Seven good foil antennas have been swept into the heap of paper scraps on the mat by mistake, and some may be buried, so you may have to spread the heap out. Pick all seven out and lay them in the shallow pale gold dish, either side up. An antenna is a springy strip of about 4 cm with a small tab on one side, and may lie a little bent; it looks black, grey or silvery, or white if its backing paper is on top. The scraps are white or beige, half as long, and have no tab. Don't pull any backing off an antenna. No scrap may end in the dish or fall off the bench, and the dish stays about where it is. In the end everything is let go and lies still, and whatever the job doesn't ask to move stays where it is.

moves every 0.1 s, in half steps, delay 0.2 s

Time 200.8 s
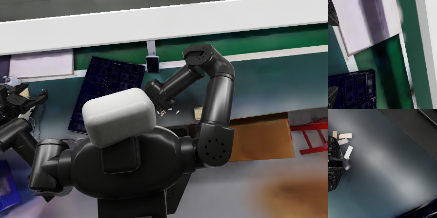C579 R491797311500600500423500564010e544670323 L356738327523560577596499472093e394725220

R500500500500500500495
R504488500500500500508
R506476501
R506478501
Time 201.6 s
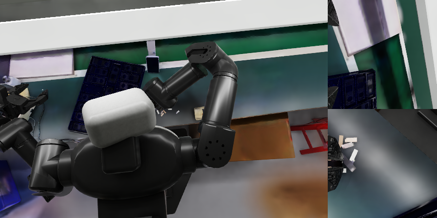C579 R493793311500600500423500564010e547665323 L356738327523560577596499472093e394725220

R524486503
R514492501
R504498500
hold
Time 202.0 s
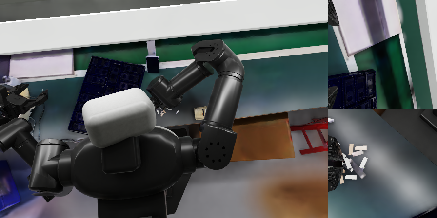C579 R498790312500600500423500564010e550662323 L356738327523560577596499472093e394725220

hold
R500500502e502498500
R499498508500498504500e512498497
R498496518501494508500e529494493
R503494525503492512500e541494488
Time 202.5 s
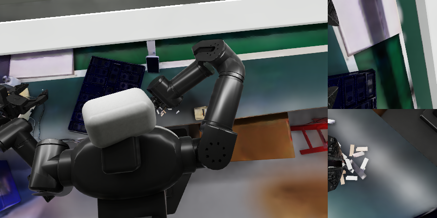C579 R497790312498600500423499563010e553662322 L356738327523560577596499472093e394725220

R507492527502490514500e552492483
R515490528502488514500e563492479
R523488527505484513500e569492471
R534488520505480513500e574492464
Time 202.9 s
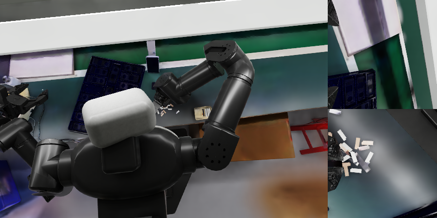C579 R497788317488599501418489556010e562660319 L356738327523560577596499472093e394725220

R545488511505476511500e577490456
R562490505505474507500e578490450
R573492494506472503500e579492442
R584496483506472499500e575496436
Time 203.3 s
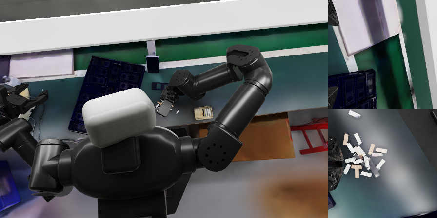C579 R505785319479598501410480539010e577659310 L356738327523560577596499472093e394725220

R594502472507472495500e570498431
R600508464505470490500e564500428
R601510456503470488500e556502430
R603514457503474486500e548502429
